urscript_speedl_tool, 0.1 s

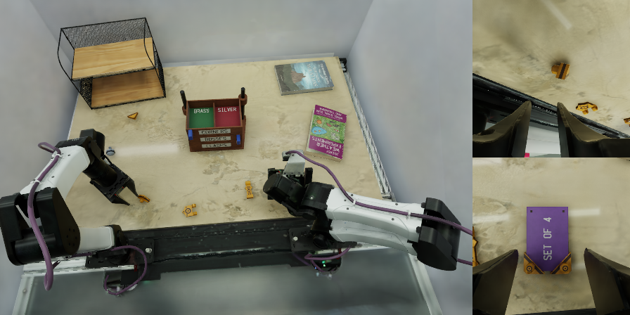R 154 844 345, 0 65 76, 100 -1 1, 79. L -339 833 300, 13 99 -5, 63 -5 77, 31. Camera 902, -1 88 47, 100 1 0

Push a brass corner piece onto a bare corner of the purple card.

speedl(in_tool([0.000, 0.000, 0.000, 0.00, 0.00, 0.00]), a=5) # right
rq_move(28) # right
speedl(in_tool([0.010, -0.015, 0.025, 0.03, -0.04, -0.11]), a=5) # left
rq_move(169) # left
